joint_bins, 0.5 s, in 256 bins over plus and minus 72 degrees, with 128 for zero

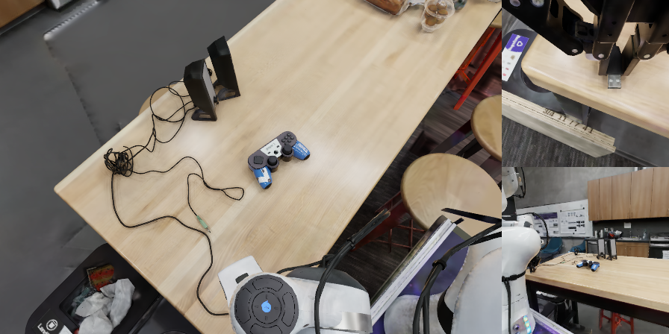R joints 34 -16 12 -164 5 150 13, 252 249 14, 0 0 -100, 48 -88 0, 15. Camera 241 283 745, 32 -32 -89, -70 -72 1

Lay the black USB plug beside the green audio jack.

126 132 117 147 122 112 96 0
